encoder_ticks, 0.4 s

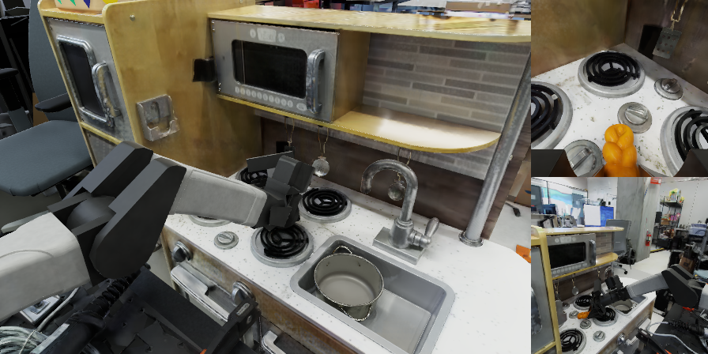R joints 0 185 146 2 -40 -31, 664 90 19, 61 65 -45, 75 -65 8, 35. Camera 193 -307 516, 63 56 -54, 65 -76 -3
2045,4151,3706,2072,1588,1691,35

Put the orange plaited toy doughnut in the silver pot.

2045,4120,3688,2074,1587,1691,32
